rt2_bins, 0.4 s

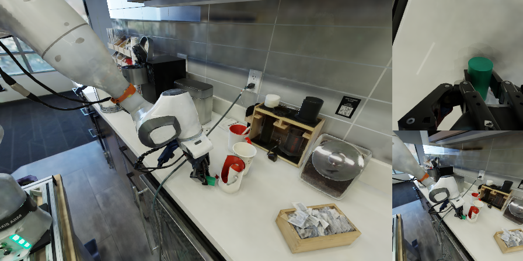R 546 -262 33, 21 -20 -96, 83 55 6, 30. Camera 246 -573 521, 53 65 -54, 78 -62 1

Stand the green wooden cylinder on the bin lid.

0 146 175 172 174 108 91 254
